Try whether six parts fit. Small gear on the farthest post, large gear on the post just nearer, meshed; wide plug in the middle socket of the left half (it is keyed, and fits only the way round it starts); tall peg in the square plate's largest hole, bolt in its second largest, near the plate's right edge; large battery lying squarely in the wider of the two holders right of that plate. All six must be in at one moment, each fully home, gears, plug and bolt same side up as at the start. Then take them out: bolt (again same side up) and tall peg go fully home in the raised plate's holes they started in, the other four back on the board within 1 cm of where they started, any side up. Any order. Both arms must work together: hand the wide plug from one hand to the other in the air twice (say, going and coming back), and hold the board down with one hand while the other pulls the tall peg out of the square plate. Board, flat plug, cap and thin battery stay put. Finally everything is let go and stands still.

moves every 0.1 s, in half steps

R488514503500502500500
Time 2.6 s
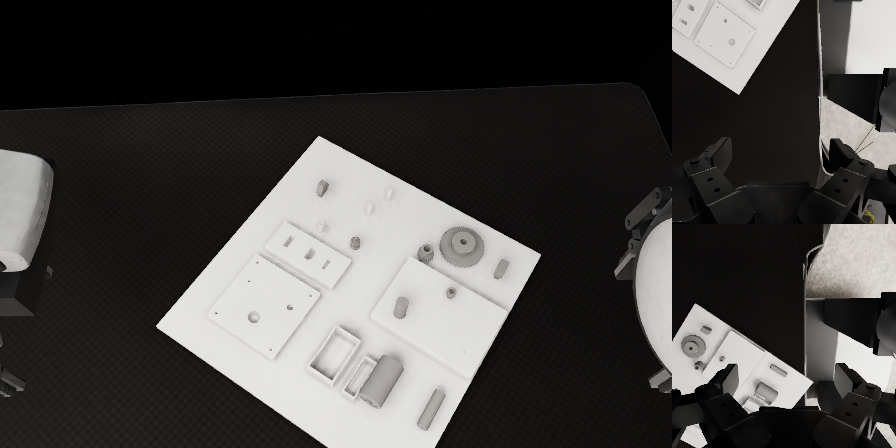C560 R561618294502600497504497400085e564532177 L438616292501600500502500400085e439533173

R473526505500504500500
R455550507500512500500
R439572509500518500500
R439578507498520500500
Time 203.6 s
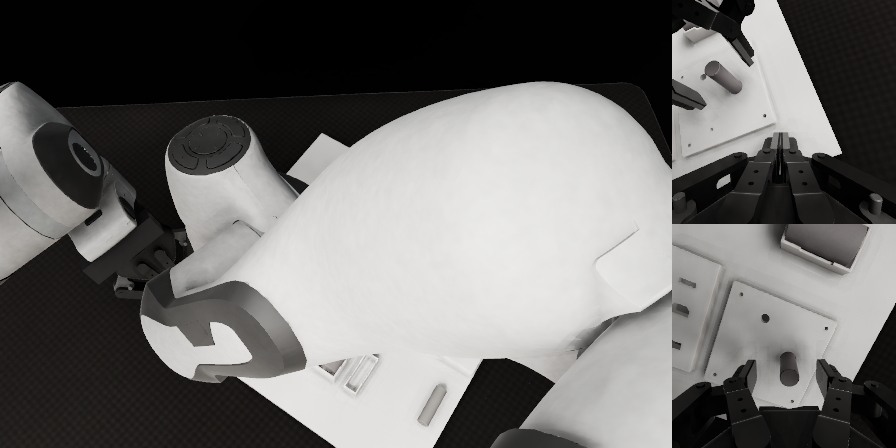C560 R473684326500600500479500402053e532546258 L452688330547584473423525441001e429547267

R502502496500500498460 L502522504
R502502496500500500460 L502522504
R502502496500502500464 L502522504
R500500496500502500479 L502522504
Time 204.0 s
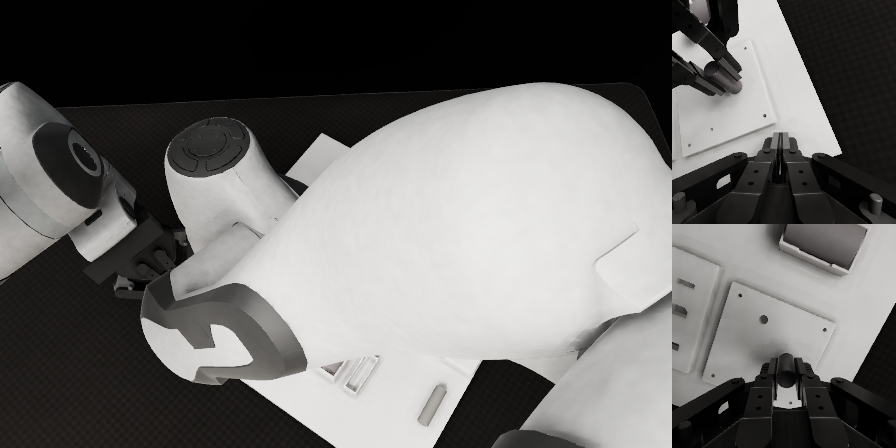C560 R473684326500600500479500402015e532546258 L452688330547584473423525441001e429547267

R500500500500502500485 L502522504
R500500500500500500485 L502522504
R500500500500500500485 L502522504
L502522504
L502522504
L502522504
L502522504
R500492500 L502522504
R500484500 L502522504
R500474500 L502522504
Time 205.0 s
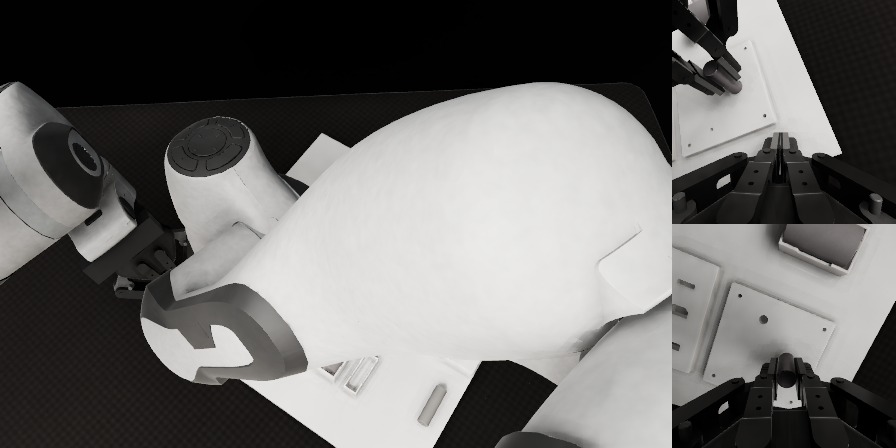C560 R473684326500600500479500402015e532546258 L452688330547584473423525441001e429547267

R500468500 L502522504
R500466498 L502522504
R500464498 L502522504
R515464496 L502522504
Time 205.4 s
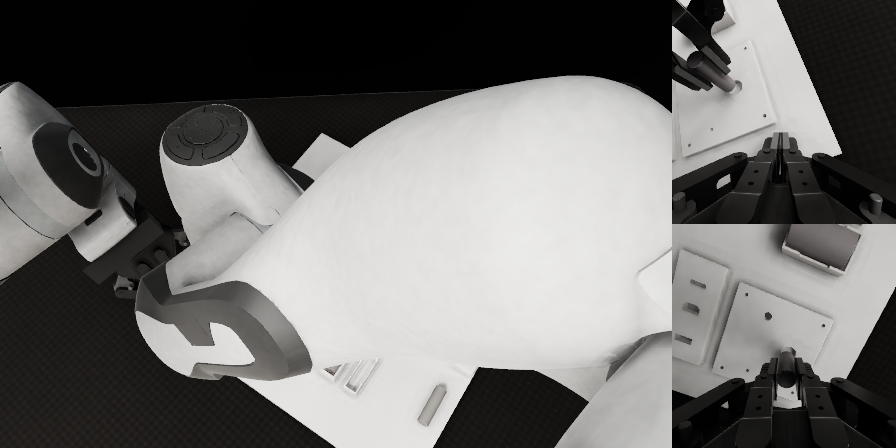C560 R473679327500600501479501402015e533544256 L452688330547584473423525441001e429547267

R529464495498502500490 L502522504
R555466494498506500490 L500522504
R577466494496510500490 L502522504
R577470492496510500490 L502522504
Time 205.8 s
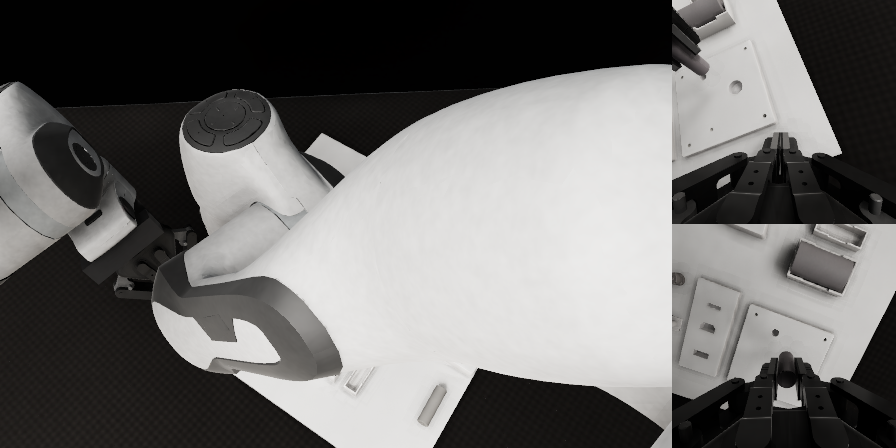C560 R480675327501600502475502403015e537540253 L452688330547584473423525441001e429547267

R583472491496510502490 L502522504
R584474489496510502490 L502522504
R584476489496510504490 L502522504
R587478492496508504490 L502522504
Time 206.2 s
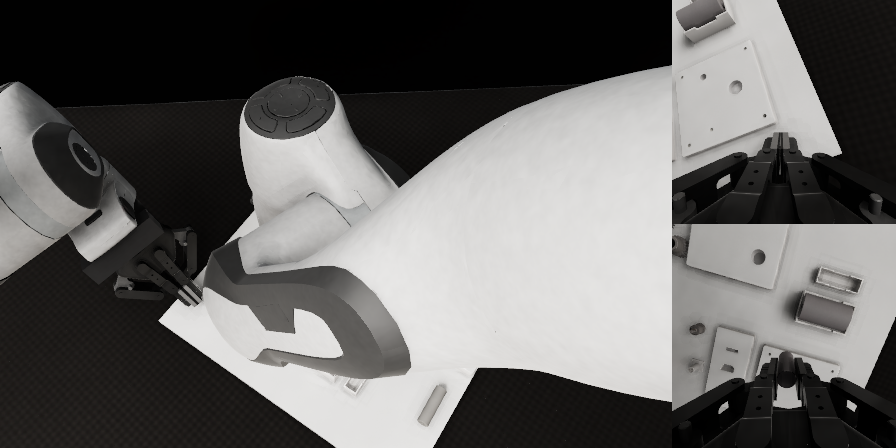C560 R494672327502600502468502405015e543536249 L452688330547584473423525441001e429547267

R589478494495508506490 L502522504
R587480494497508506490 L502522504
R583484495497508506490 L502522504
R571488496499506506490 L500522504
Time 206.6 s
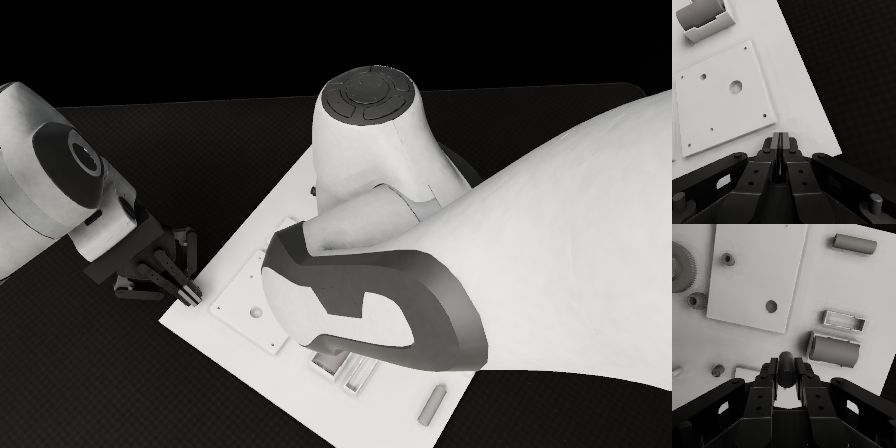C560 R508669327502600500462501407015e548533245 L452688330547584473423525441001e429547267

R557490496499504506490 L502522504
R543494497499502506490 L502522504
R532494500499502506490 L500522504
R524498501 L502522504
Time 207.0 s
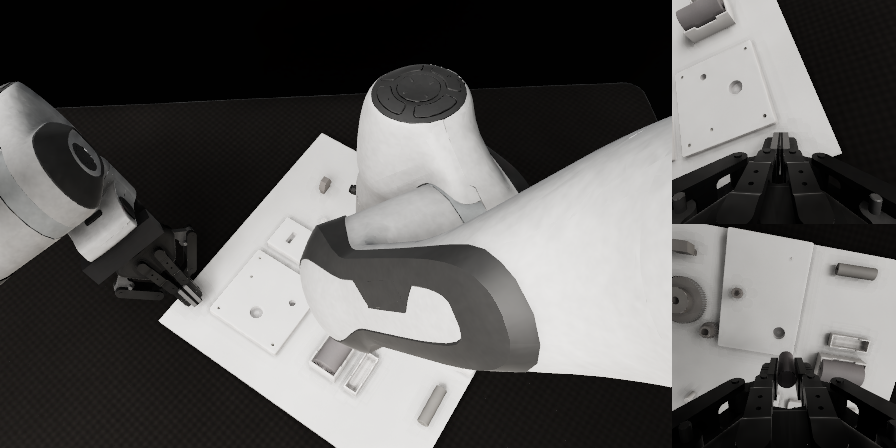C560 R517669326502600500459501409015e551531243 L452688330547584473423525441001e429547267

R518500502 L502522504
R514502504501498506490 L500522504
R512504503501496506490 L502522504
R512504503502496504490 L502522504
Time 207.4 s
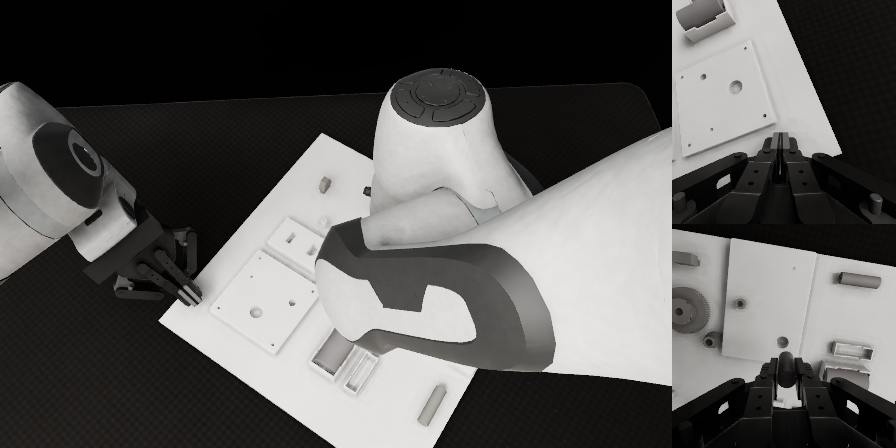C560 R520670326502600500458501409015e551531243 L452688330547584473423525441001e429547267

R514502504 L500522504
R509500505 L500522504
R505498507502496504490 L502522504
R501496506502496504490 L502522504
